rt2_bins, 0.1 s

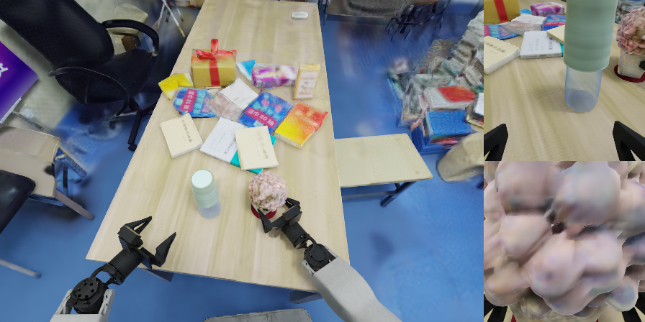R 475 -67 56, 87 48 -7, 48 -88 1, 89. L 398 266 137, 77 -58 -27, -60 -80 -1, 89. Base. Head -5 56. Camera 164 55 799, 55 -5 -83, -9 -100 0

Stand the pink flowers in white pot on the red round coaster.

0 117 122 127 128 128 128 0 128 128 128 128 128 128 0 128 128 128 128 128
